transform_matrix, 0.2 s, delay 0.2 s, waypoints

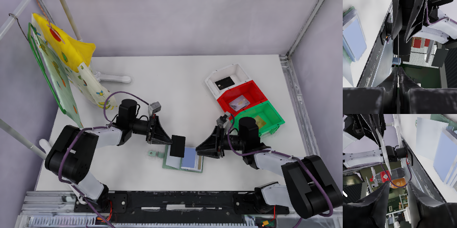R 178 -75 116, 14 96 -24, -12 -22 -97, 29. L 209 39 131, -11 -98 -16, 1 -16 99, 0. Camera -134 2 972, 48 3 -88, 1 -100 -3
right matrix: 0.983 -0.118 0.140 0.178 -0.163 -0.220 0.962 -0.075 -0.083 -0.968 -0.235 0.116; gripper: 0.029
left matrix: 0.994 0.006 -0.113 0.209 -0.110 -0.165 -0.980 0.039 -0.024 0.986 -0.163 0.131; gripper: 0.000

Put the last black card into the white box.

right matrix: 0.992 -0.004 0.129 0.181 -0.129 -0.045 0.991 -0.064 0.002 -0.999 -0.045 0.151; gripper: 0.030
left matrix: 0.993 -0.007 -0.121 0.202 -0.121 -0.034 -0.992 0.023 0.003 0.999 -0.035 0.152
